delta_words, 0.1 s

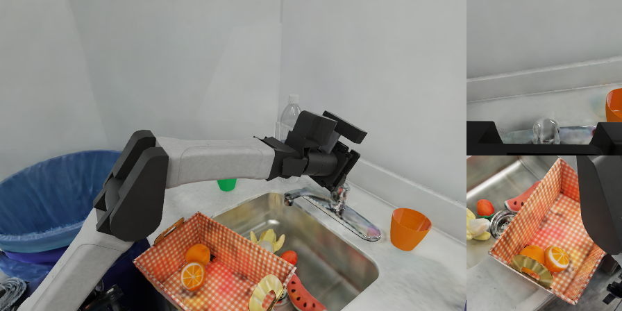R 236 372 529, 75 39 54, 52 17 -84, 33. Camera 515, -2 49 87, 100 4 0

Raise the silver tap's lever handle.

R right 22 up 6 away 2 tipaway 6 cw 3 tipright 1 close 6
